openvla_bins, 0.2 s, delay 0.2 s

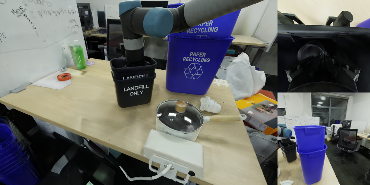R -5 -57 595, 8 79 61, 95 -24 18, 9. Camera 406, 1 -83 -55

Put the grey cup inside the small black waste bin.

128 127 127 128 128 128 84
